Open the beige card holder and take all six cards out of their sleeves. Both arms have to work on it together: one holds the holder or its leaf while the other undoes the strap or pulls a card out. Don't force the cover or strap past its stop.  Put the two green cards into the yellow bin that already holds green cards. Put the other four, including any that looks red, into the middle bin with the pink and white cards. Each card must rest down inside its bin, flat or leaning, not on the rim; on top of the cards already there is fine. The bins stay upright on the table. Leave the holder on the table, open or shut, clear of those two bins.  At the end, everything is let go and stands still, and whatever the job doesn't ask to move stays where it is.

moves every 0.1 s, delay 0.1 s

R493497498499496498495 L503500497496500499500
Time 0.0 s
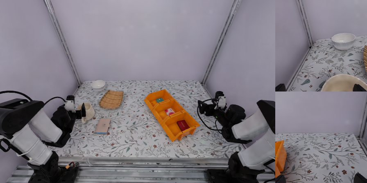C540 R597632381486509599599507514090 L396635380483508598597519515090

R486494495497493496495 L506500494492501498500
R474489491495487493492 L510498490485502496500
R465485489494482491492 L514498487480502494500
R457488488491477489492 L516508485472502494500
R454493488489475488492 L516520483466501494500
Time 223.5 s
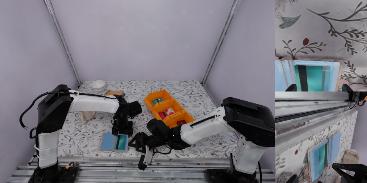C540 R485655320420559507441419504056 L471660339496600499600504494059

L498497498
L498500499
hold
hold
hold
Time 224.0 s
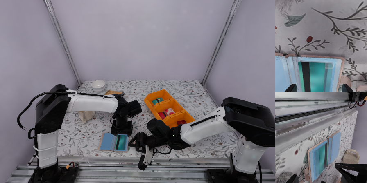C540 R485655320420559507441419504056 L471659339495600499600505494059

L501508498500501499500
L501513497500502498500
L502516497500502497500
L506512500501502496500
L510509502501502495500
L511508502501502495500
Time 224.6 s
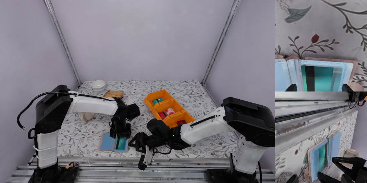C540 R485655320420559507441419504056 L468663338494600498600506494059

L509509501501502495500
L508511500500502496500
L508512500500502496500
L509511501500502496500
L508510500500502497500
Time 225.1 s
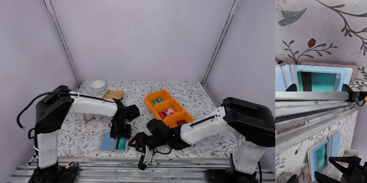C540 R485655320420559507441419504056 L469665338496600499600504494059

L508507500499502498500
L507507499499502498494
L507507499499502498494
L507507500499502498489
L505507499499502499489
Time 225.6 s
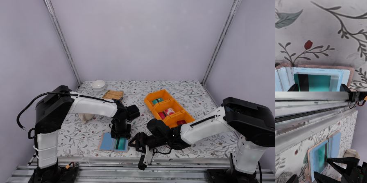C540 R485655320420559507441419504056 L470665338498600500600502494052

L503507498498502500489
L501507498499502500489
L500507498498501501489
L499506498498501501489
L499506498498501501494
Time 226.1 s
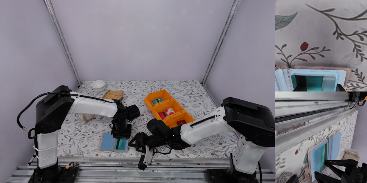C540 R485655320420559507441419504056 L471665338499600500600501493042

L499506498498501501494
L499506498498501501494
L499506498498501501504
L499506498
L499506498
L499506498
L499506498
L499506497
L499506498
L499506498
L499506498
L499506498
L499506497
L499506498
R500500500500500500495 L498499498498501493507
R500500500500500500495 L498493499497501486500
R500500500500500500495 L497490499497501478500
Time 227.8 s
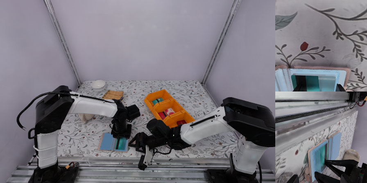C540 R485655320420559506441419504052 L471665338502600501600498493043

L499487498496502474500
R493497503500500497500 L499486498496502472500
R486494507500500495500 L498485498496501472500
R474487513500501491500 L498483498496501472500
R464479518500501491500 L497483498496500473500
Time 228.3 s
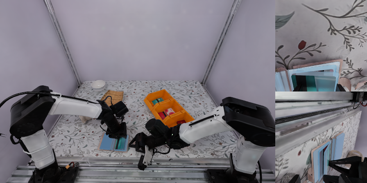C540 R483656321422563505437422506050 L470663338534594497594466492043

R472482514501501492500 L498485498497500480500
R481489511501501490500 L498485499498500479500
R489498509501502488500 L498484499498500477500
R491499507501501490500 L498485498498500481500
R493496506503501494500 L499485499498500479500
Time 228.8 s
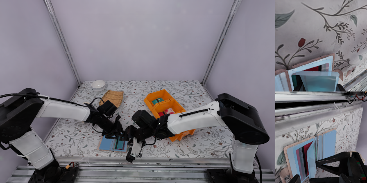C540 R473651326428569505431428508050 L468661338556582494582443494043

R498497502503500497500 L499485500498500477500
R498496501503500498500 L499486499498501480500
R496493502504499500500 L501487499499501486500
R491496503504499501500 L502488499499501493500
R487498503504499501500 L502489499500501495500
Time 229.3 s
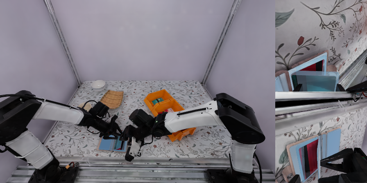C540 R474651326431572505428431509050 L467660338568573493573431496043

R489500503503499501500 L502489499500501495500
R490503502 L502489499500501495500
R491502502 L502490499500500496500
R489500503502500502500 L502490501501500497500
R488500503502500503500 L502492503
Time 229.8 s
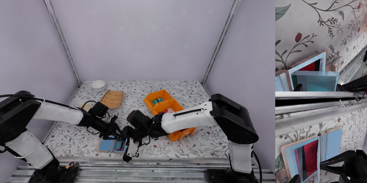C540 R471654326432573505427432508050 L467659337570571491571429496043

R488500503502500503500 L501495503
R487499503502500503500 L500498503
R487496503503500504500 L500499503
R489493503503500504500 L500499503
R491491503502500504500 L500499503
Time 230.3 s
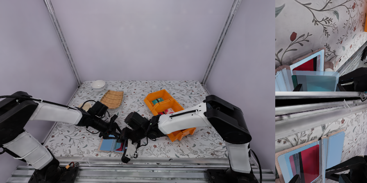C540 R470657326433574505426433508050 L467658337571570492570428496043

R492491504502500504500 L501499503
R492491504502500504500 L501499503
R492492504502500504500 L501499502
R493493503502500504500 L501499502
R495495503502500503500 L501499502
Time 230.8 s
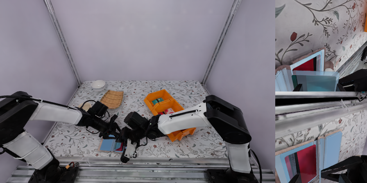C540 R468655327431572506428431507050 L467658337571570492570428496043

R498497502 L501499502
L501499502
L501499502
L500499502
hold
